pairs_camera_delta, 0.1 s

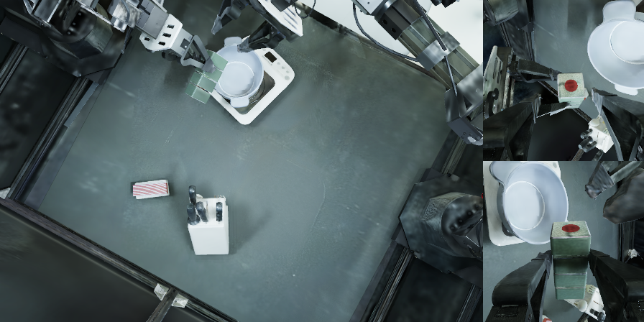R -70 -179 627, 70 30 65, 53 39 -75, 37. L -21 -223 600, -71 25 66, 70 29 65, 54. Camera 778, 0 -9 -100

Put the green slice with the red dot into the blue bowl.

R: position x=+1 y=-2 z=+0 rotation rx=+0.1 ry=+0.0 rz=-0.3 grip=-37 | L: position x=-5 y=+5 z=-1 rotation rx=-0.1 ry=-0.4 rz=-0.7 grip=+1
